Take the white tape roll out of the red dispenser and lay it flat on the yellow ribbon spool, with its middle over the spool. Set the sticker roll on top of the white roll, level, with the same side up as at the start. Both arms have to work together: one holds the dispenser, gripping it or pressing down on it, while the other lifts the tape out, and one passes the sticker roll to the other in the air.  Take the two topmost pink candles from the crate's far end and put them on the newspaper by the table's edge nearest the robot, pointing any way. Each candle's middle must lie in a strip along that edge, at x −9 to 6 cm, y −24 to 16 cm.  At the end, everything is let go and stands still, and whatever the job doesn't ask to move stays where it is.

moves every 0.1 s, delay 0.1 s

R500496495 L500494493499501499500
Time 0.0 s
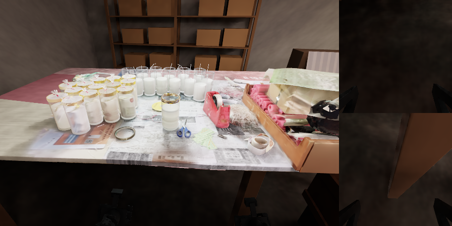C529 R589697361508565576599488500089e578662211 L445689368494559581599514498089e451662215 E500529

R504491491500502500500 L502488486499502499500
R504485485500503501500 L501480478498503498500
R504485480499503502500 L500478472497503498500
R504483479499503502500 L500476469497504498500
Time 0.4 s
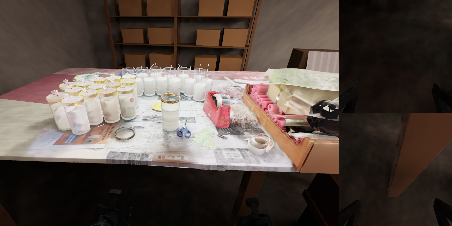C529 R588693357508565575599489499089e576662208 L446684363498561579599511495089e449661211 E500529

R505483479499504502500 L501475469498504497500
R504483481500504502500 L500475469497504497500
R502484481500503502500 L500474470497504498500
R503490486 L502480479498504499500
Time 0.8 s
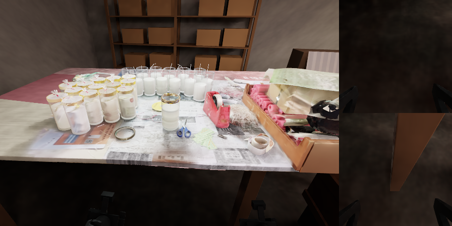C529 R588686350509566575600492495089e574662202 L445674352505564577599506489089e443660203 E500529

R505491488499502500500 L501479481498505500500
R505490489499503501500 L501475480497506499500
R504489488500503501500 L498468476496507501500e385456495
R503492491 L498472479496506501500e394456499
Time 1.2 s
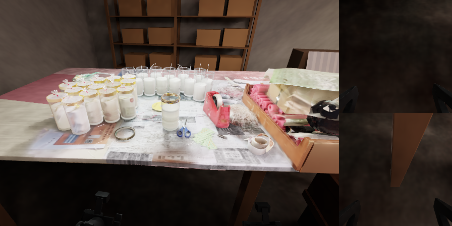C529 R589682345510567574599494492089e572661198 L445666346511564576599503484089e431657200 E500529

R503492490500502501500 L501465477495509501500e389445506
R505489488 L501457475493512502500e383434512
R504485486500503501500e503498490 L501449474493514502500e378421518
R503490489e506499492 L502453476493513503500e390422519
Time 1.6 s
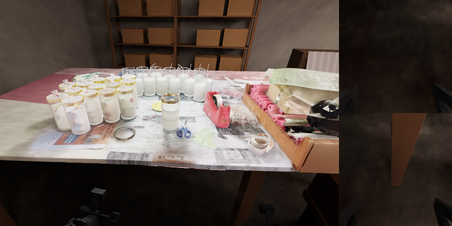C529 R588678341511567574599496490089e570661195 L445659343515565574598502479089e411648200 E500529

R503482484499502501500 L503438476491519504500e380402532
R502472478499503501500 L504423477489524506500e371375545
R505475481e582487487 L503431480490521506500e385380543
R506466476498502499500e587482490 L504416482489526507500e382356554
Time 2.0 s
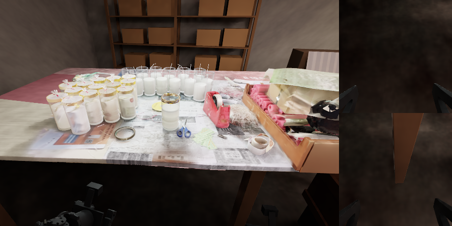C529 R587673336510567573599500486089e579659191 L444650341521568570595501470089e393636204 E500529

R504474481e572483494 L504425484490523507500e395362550
R499467479498501500500e558484496 L504410485489528508500e398341557
R503475486e543487499 L504420485490524508500e410347552
R504485495 L504430486491521507500e422354546
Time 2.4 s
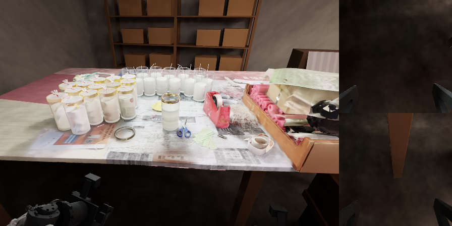C529 R587664329511570571599500484089e598655188 L444641340527571565592502460089e378621211 E500529

R503482495 L505416486490526508500e427337549
R500484496e514496503 L504426487491523508500e438345544
R498471494501501501500 L503412488490527509500e446340544
R502481496 L503422488491523508500e456353538
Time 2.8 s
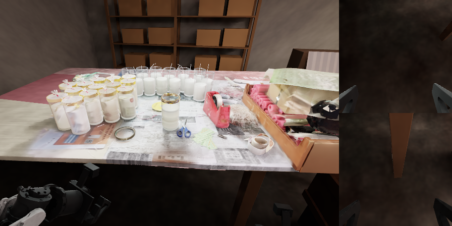C529 R586658326512570570599500483089e605653188 L445630339533573559586503449089e366603218 E500529

R499472497e523493512 L502408490490527509500e466365537
R500480499e524492511 L500419490492523508500e474384530
R503486503 L498429491493519507500e480401523
R503477501 L494415491494522507500e484400518
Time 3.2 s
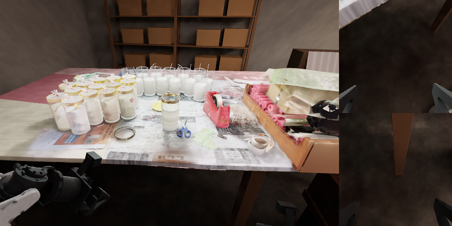C529 R584651324511571570599501484089e611651190 L448620338539576551577503437089e360585225 E500529

R504498502 L490450494495510507500e488416510
R499486501e510476500 L491436494494515507500e491420510
R500471498 L495423493495522506500e494421514
R500466498 L494432496494519508500e495425514
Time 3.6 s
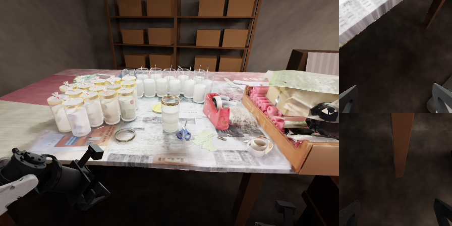C528 R581649324512570570598501483089e610647190 L447610336542579545571501430089e355573228 E500529

R497462500e496472502 L496426497496525508500e498429521
R501475501 L497439496493522509500e498432521
R499466501 L505437496492528511500e501439533
R496458500502498500500 L512431498492534513500e504434547
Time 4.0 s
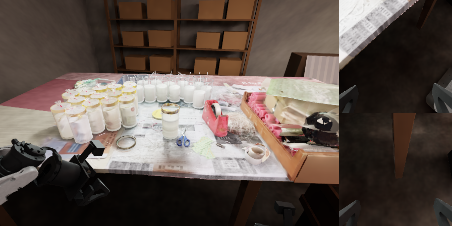C529 R578644323511570571599500485089e610644191 L447604334544580542567502426089e355566227 E500529

R499466501500500500500e488485504 L511442498493532513500e505437545
R497464501e490482502 L520441499492538515493e509436558
R495461500502500501500 L529435500492544517493e513430570
R497467500499500499500 L527442501493542517500e513431567
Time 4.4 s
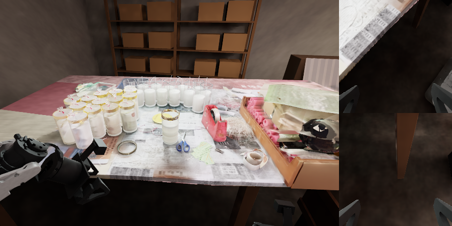C529 R580645322510570571599502484089e609649190 L452606336546581537561502421085e358568232 E500529

R498463500502499499500 L537445502493546519500e517430578
R500474501498501498500 L534458501493544519500e517433574
R500467501500500499500 L542460503494547521500e522431585
R499473501498501499500 L538469503495545521500e521433580
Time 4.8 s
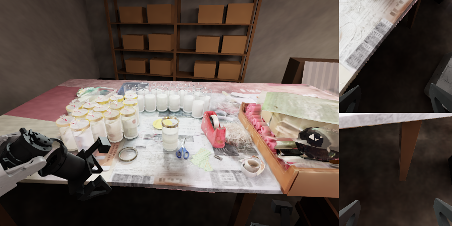C529 R576643322509569572599502486089e607648191 L453604336548581532554502416082e357568236 E500529

R499468501501500499500 L545473504495547522494e525432587
R499476500498501499500 L540483503496544522494e524434582
R499472500498501499500e496468499 L546485504496546523500e529433588
R499472501498501499500e494464499 L545487504497545523500e529430587
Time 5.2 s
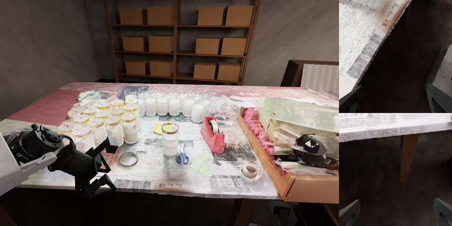C529 R576643321508569572599502487089e608648190 L459604335551582526544501410076e360567240 E500529

R497465501498501498500e494462500 L550485506498547524500e534428592
R496460500501500499500e495461500 L554487508499549525500e540429597
R499469500498502498500e493461499 L548496506499544524500e538435589
R501476501497502498500e492462498 L544501506500541524500e537440583
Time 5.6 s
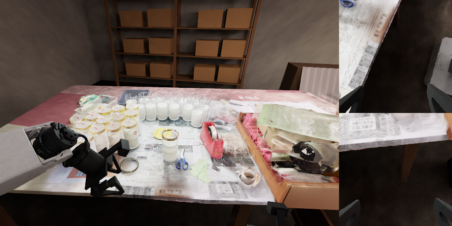C529 R572642319509569572599502486089e603648188 L465606336551584516527502404076e360566251 E500529

R498471500497501499500e494461499 L546500507501541523492e541442583
R497461500500500500500e496460500 L549498508502540522492e545446583
R499469501498501499500e494461499 L540500508502533519500e539454568
R499477501497502498500e492462499 L534499508502526515500e535462554
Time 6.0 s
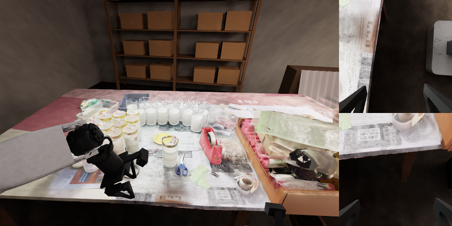C529 R573642321508569572599502487089e606647190 L476612337543590504502503400068e370563265 E500529

R498472501497502498500e493462499 L534493507502522511500e533467546
R497461500e496461500 L535484505501518506500
R498463500e497461500 L528482502501512503500
R498462500500500499500e498461500 L525481503501511503493
